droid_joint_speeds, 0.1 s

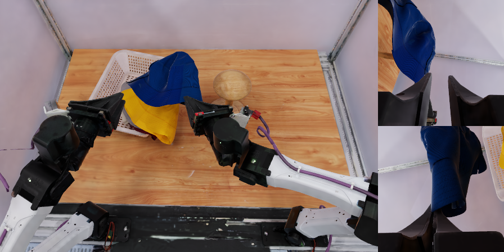R joints 62 72 55 12 43 103, 273 18 337, 94 33 -8, -13 13 -98, 2. L joints -28 37 57 -28 -16 -93, 239 194 384, 97 -21 -14, 14 -1 99, 23. Camera -161 -6 962, 50 3 -87, 3 -100 -2

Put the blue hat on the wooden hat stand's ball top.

[0.00, 0.00, 0.00, -0.01, 0.00, 0.00, 1.00, -0.40, 0.02, -0.14, 0.16, -0.62, -0.07, 0.73]
